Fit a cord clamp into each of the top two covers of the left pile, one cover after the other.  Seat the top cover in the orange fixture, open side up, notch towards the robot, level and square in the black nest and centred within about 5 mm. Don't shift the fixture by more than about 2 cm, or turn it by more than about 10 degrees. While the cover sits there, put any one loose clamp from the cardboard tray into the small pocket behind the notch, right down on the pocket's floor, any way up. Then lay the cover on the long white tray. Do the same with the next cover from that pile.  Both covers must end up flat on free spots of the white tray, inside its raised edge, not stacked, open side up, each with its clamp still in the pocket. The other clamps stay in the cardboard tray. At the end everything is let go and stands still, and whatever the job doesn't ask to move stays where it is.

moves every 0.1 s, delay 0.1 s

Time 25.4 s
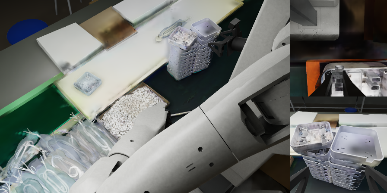C555 R576686460433535565570500572089e685664343 L522745353516596476430495429016e480640277

hold
L500501499
L500502498
L499502498
L499502498
L500501498
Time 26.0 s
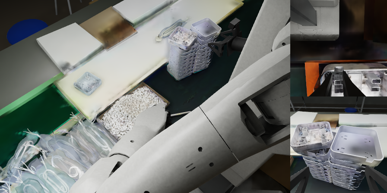C555 R576686460433535565570500572089e685664343 L522745353516596476430495429016e480640277

hold
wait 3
L500500499500500500514
hold
hold
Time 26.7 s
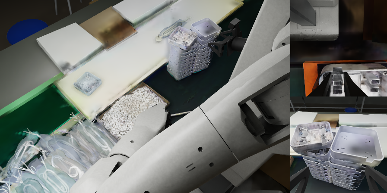C555 R576686460433535565570500572089e685664343 L522745352516596476430494429023e480640277

L502501502500500499493
L503501503500500499492
L502500502500500499495
hold
